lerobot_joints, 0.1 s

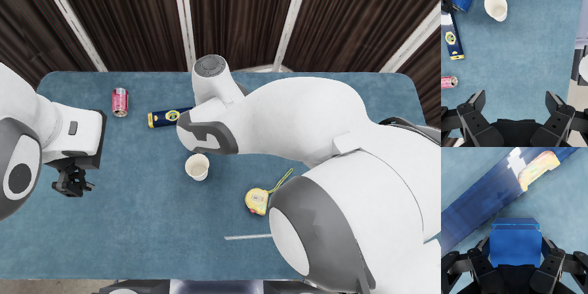R joints 18 33 9 -114 -9 146 15, 542 16 31, 0 -1 -100, -46 -89 1, 71. L joints 1 -42 0 -154 -1 114 45, 333 254 308, 2 -1 -100, -100 -2 -2, 85. Camera 172 -12 846, 36 1 -93, 2 -100 0
{"right_j1.pos": 17.5, "right_j2.pos": 32.7, "right_j3.pos": 8.6, "right_j4.pos": -114.2, "right_j5.pos": -9.0, "right_j6.pos": 145.9, "right_j7.pos": 15.0, "right_grip.pos": 84, "left_j1.pos": 0.8, "left_j2.pos": -41.6, "left_j3.pos": 0.0, "left_j4.pos": -153.8, "left_j5.pos": -0.6, "left_j6.pos": 113.7, "left_j7.pos": 45.3, "left_grip.pos": 100}

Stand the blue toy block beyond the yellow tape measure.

{"right_j1.pos": 17.5, "right_j2.pos": 32.8, "right_j3.pos": 8.6, "right_j4.pos": -114.0, "right_j5.pos": -8.9, "right_j6.pos": 145.8, "right_j7.pos": 15.2, "right_grip.pos": 53, "left_j1.pos": 0.8, "left_j2.pos": -41.6, "left_j3.pos": 0.0, "left_j4.pos": -153.8, "left_j5.pos": -0.6, "left_j6.pos": 113.7, "left_j7.pos": 45.3, "left_grip.pos": 100}
